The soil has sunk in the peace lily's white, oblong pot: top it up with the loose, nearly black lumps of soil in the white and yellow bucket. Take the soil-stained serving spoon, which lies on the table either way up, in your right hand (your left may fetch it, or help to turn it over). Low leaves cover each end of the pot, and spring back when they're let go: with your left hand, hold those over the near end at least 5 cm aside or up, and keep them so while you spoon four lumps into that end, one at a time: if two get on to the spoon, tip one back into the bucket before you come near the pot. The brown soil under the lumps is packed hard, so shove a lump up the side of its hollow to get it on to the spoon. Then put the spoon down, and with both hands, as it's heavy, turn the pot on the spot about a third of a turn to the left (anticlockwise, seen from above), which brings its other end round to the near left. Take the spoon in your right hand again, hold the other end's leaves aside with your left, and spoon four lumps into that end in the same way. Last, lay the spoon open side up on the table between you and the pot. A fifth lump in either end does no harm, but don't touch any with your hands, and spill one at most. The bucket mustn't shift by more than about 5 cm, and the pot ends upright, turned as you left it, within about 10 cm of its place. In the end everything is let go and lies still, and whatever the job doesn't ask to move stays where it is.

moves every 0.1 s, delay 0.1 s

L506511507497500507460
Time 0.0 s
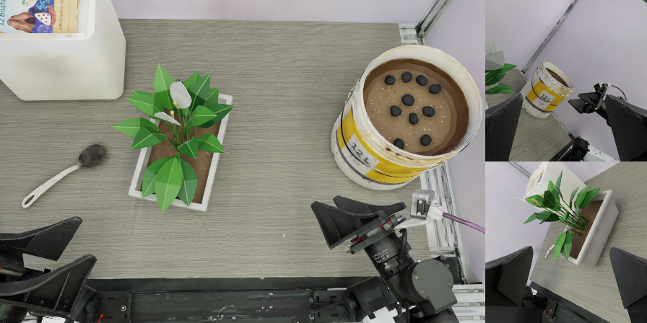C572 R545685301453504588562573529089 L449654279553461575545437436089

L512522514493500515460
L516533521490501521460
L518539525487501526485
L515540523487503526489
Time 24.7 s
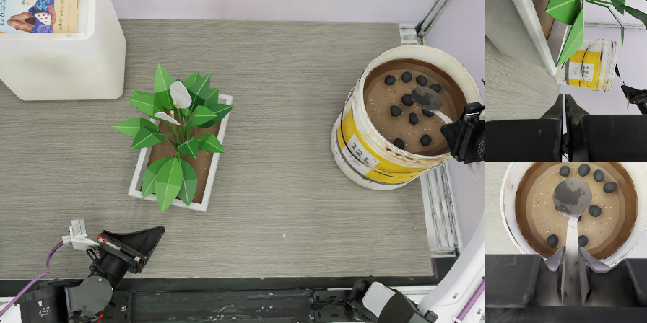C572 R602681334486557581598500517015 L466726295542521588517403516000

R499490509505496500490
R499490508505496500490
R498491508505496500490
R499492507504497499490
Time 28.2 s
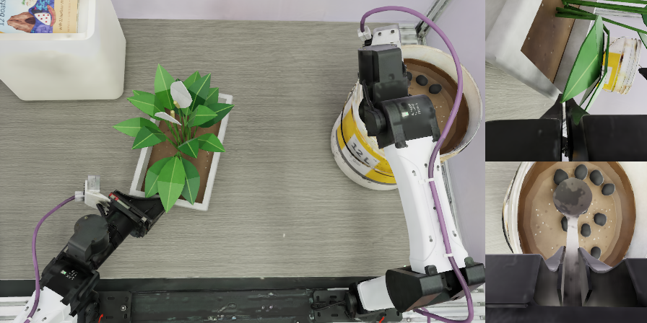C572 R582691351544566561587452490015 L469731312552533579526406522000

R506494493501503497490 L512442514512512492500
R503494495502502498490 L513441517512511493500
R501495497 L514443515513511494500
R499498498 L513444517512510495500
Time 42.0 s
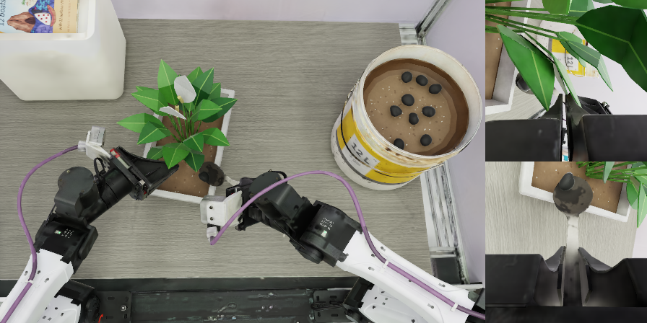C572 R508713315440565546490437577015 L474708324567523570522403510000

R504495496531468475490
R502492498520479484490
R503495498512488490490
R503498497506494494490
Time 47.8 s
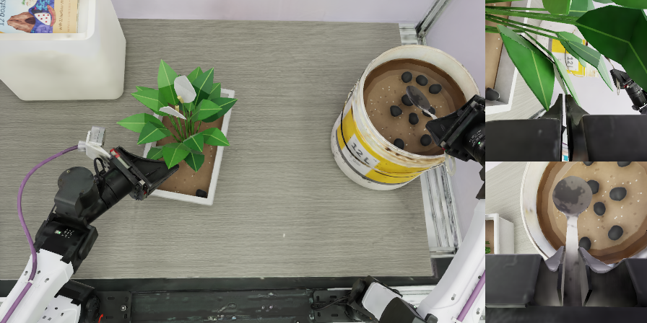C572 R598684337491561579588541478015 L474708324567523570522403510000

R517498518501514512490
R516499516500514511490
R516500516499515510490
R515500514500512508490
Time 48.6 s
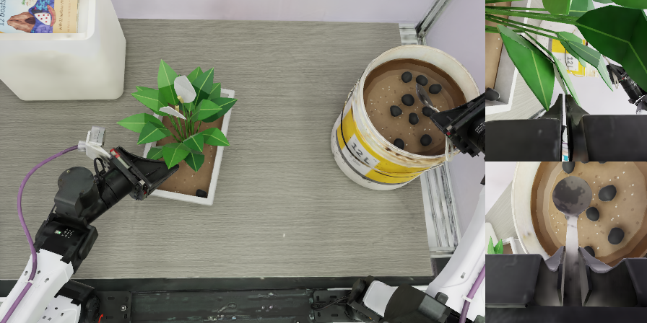C572 R602688341496565576574553458015 L474708324567523570522403510000

R506502513499506504490
R504499512500504503490
R503496510502503502490
R504494508
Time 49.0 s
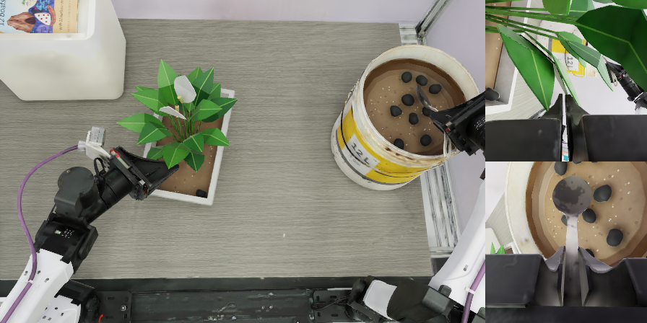C572 R602691342497568573570554453015 L474708324567523570522403510000

R504494508
R504494508
R504493508
R503494507
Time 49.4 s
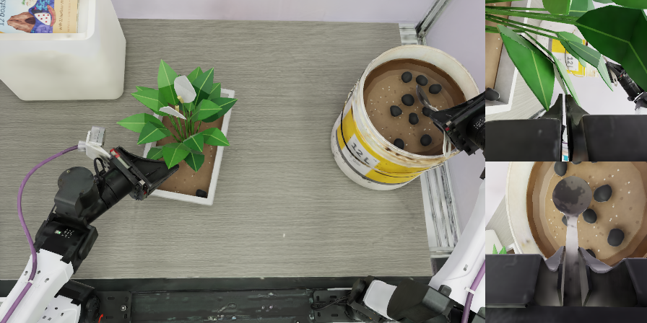C572 R602690342497568574569554452015 L474708324567523570522403510000

R503494506
R501496504
R500497502
hold
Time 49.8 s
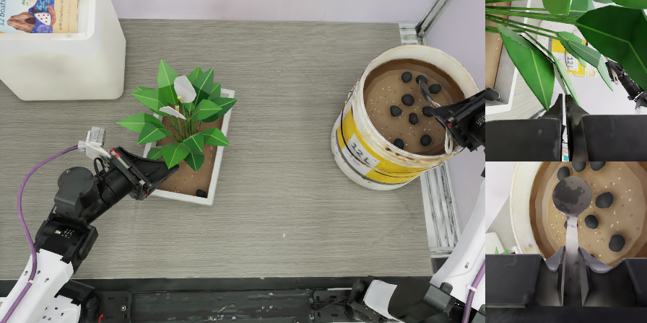C572 R603689344498566575569555453015 L474708324567523570522403510000

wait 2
R502507502500499500490
R504515505501499499490
R504515505
R503521502
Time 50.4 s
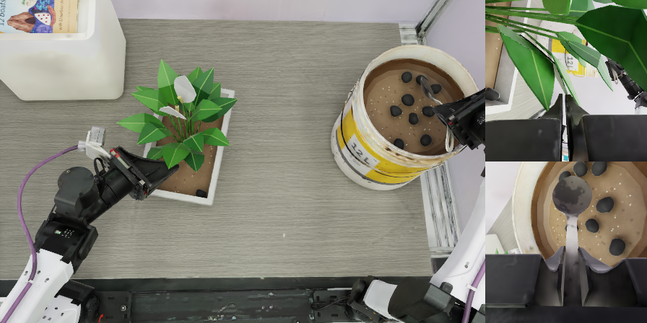C572 R604690345499565576569555454015 L474708324567523570522403510000

R501519498499499500490
R500516498
R501512497
R502506497499499500490
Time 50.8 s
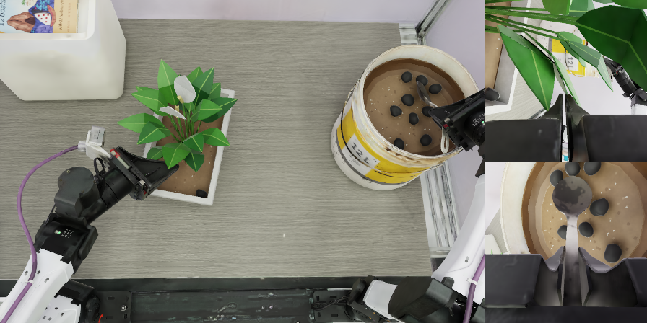C572 R604695346498566575569555453015 L474708324567523570522403510000

R505505498
R506505499
R506506499
R508505500
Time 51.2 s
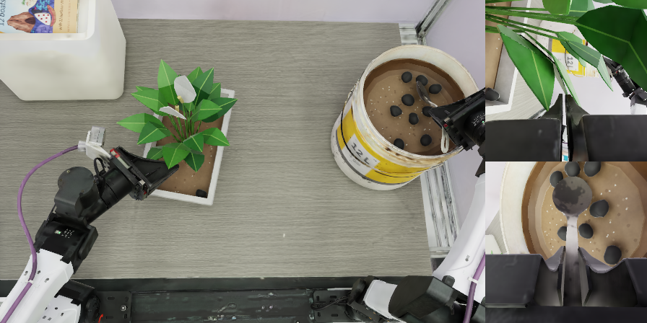C572 R605695347498566575569556454015 L474708324567523570522403510000

R509505500
R511505501
R510505500
R508505499
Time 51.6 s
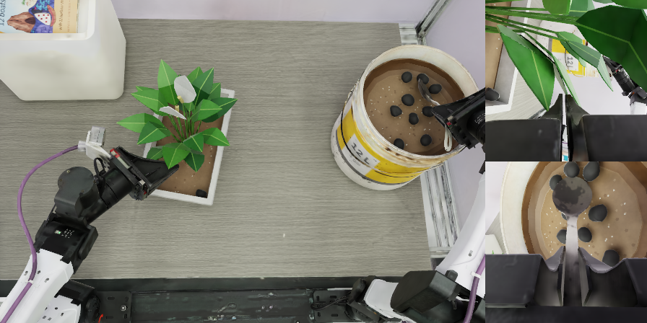C572 R606695348497565576569556454015 L474708324567523570522403510000

R506505497
R505505497
R505505497
R505505497
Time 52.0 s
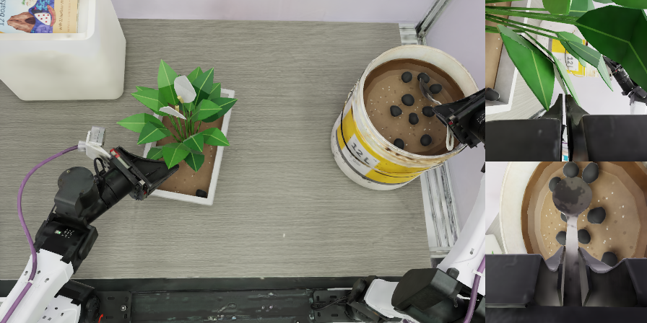C572 R607695348496565576569556455015 L474708324567523570522403510000

R504504497
R503504498
R501503498
R499503499
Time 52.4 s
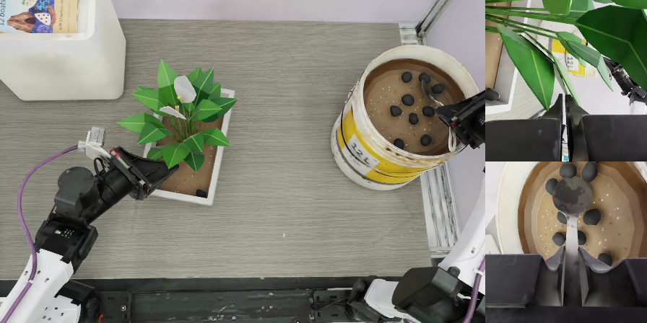C572 R608696348497566575570555455015 L474708324567523570522403510000

R499502498
R499501499
R499501499
hold
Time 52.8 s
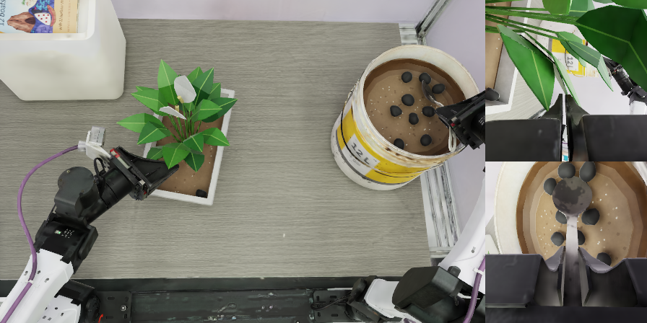C572 R609696348497566575570555454015 L474708324567523570522403510000

hold
R499498496496501496490
R499497494493501492490
R500495493491501489490
R497496493491499488490
R495498496492498488490
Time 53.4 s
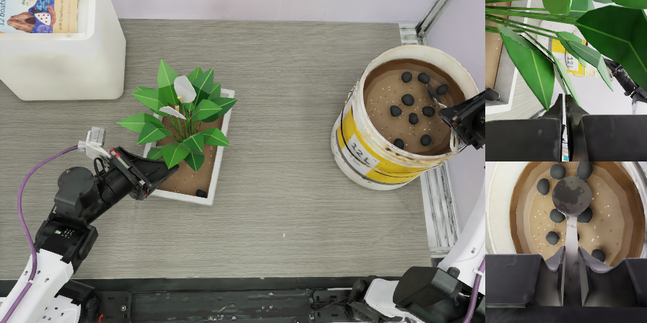C572 R609695346503570571572547450015 L474708324567523570522403510000

R495500498493498489490
R497501502496498492490
R501501505500498494490
R504501506502499495490
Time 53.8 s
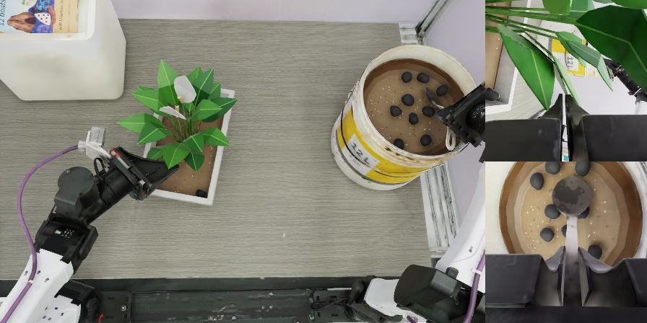C572 R608695346508574567577537449015 L474708324567523570522403510000

R505501507503499495490
R506502508503499496490
R505503509504499496490
R505503509504499497490
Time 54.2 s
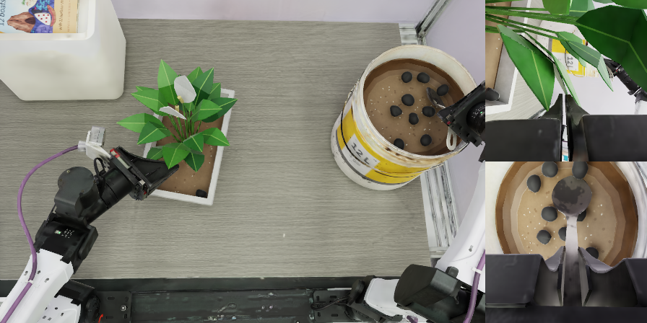C572 R609695346510574567578535449015 L474708324567523570522403510000

R506503509503499497490
R507501508503499497490
R508500509502499498490
R509499510503499497490
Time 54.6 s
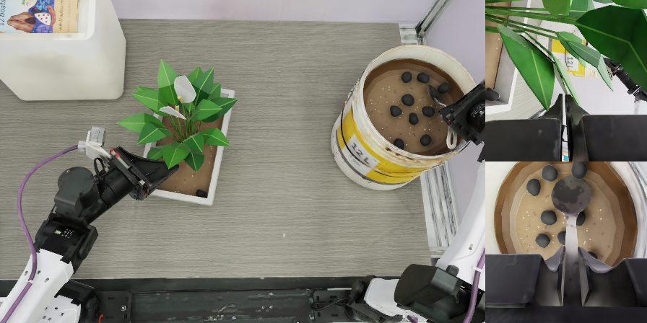C572 R610696347511573567579535450015 L474708324567523570522403510000

R509497511503499497490
R509496509503499495490
R510494510504499494490
R511493510505499492490
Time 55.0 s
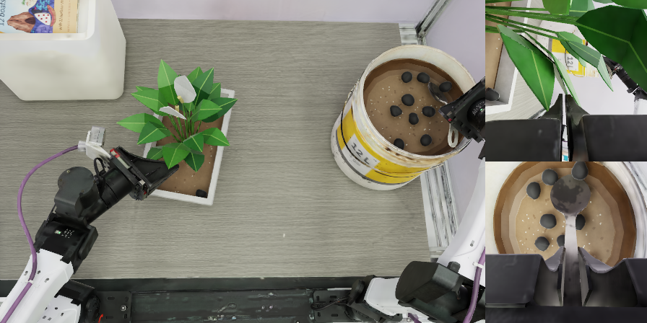C572 R611696348511573568580534451015 L474708324567523570522403510000

R512492510506499491490
R510492510507499487490
R507492508508498483490
R504493506509497481490
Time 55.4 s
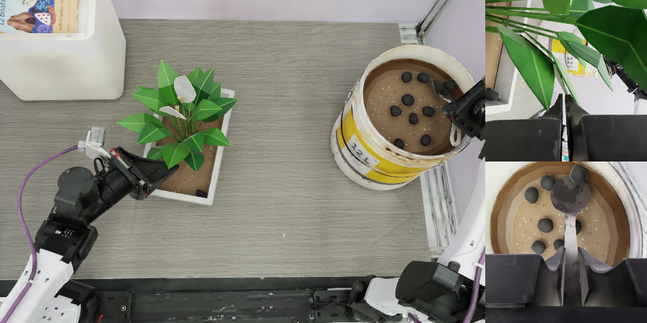C572 R612695349514571569583530452015 L474708324567523570522403510000

R505492505510497478490
R505491505510498477490
R506489505511498477490
R506488505511499476490
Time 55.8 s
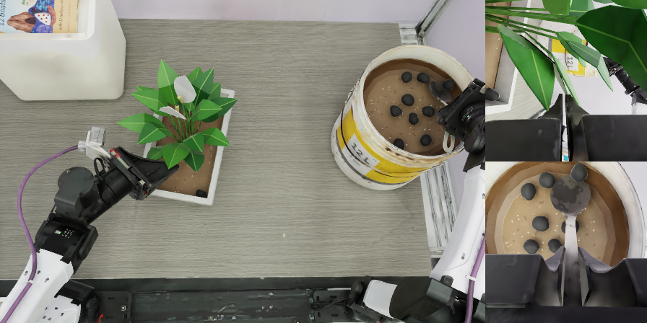C572 R611697348520567572588519458015 L474708324567523570522403510000

R507487504512499476490
R507486504513500475490
R506484504513500475490
R505483504513500475490
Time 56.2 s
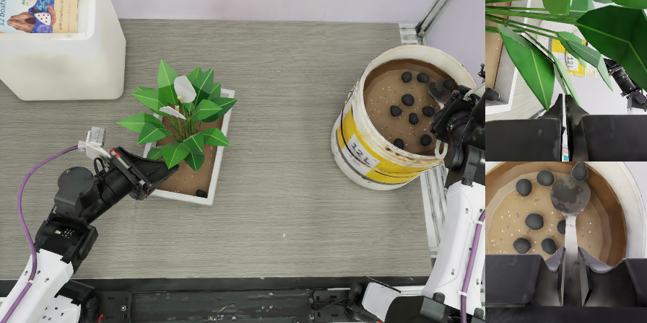C572 R610699347528559575592505462015 L474708324567523570522403510000

R504483504513500475490
R500482502514500480490
R497481501515501484490
R498479502514501489490
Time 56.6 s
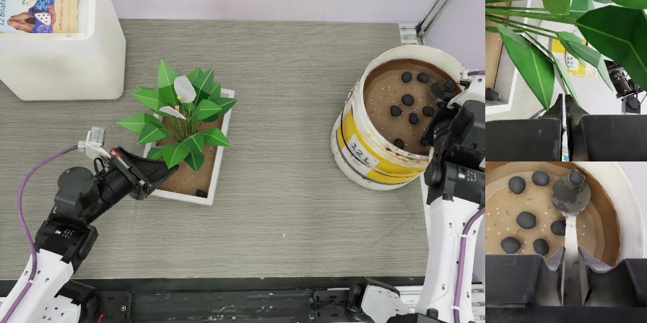C572 R610701346537550579593490463015 L474708324567523570522403510000

R497478501514501493490
R496479501513501496490
R493482499512501498490
R491483498512500499490
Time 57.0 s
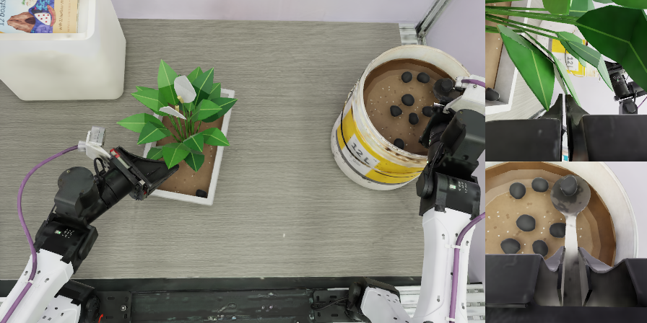C572 R610699345540543581591486462015 L474708324567523570522403510000

R491484499511500500490
R494486501510501500490
R495487503509501500490
R496489504508501500490
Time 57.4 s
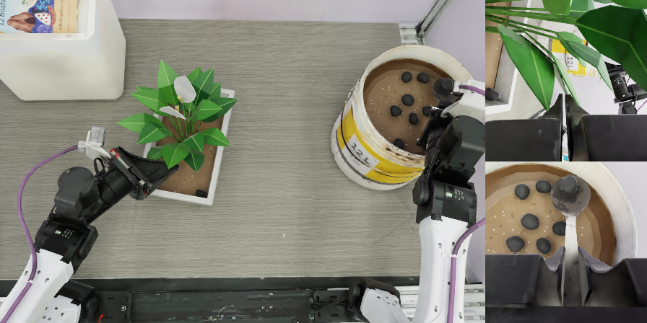C572 R608697344540539583591487462015 L474708324567523570522403510000

R497490503508500501490
R497490503508500501490
R497490503508500501490
R497490503507500500490
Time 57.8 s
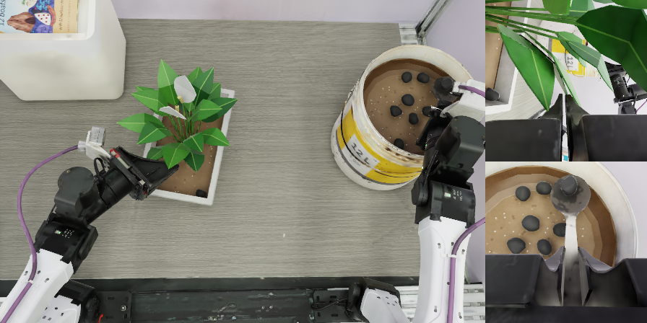C572 R608697345541538583591488461015 L474708324567523570522403510000

R497490503505500500490
R498493502503500500490
R500498501
hold
